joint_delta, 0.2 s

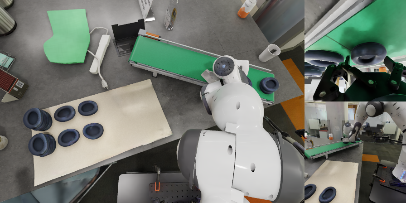R joints 14 45 -38 -104 -25 174 68, 723 -288 99, 40 -54 -74, 80 60 0, 88. Camera 291 202 818, 32 -9 -94, -1 -100 9

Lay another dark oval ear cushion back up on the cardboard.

R500501500502508495493501
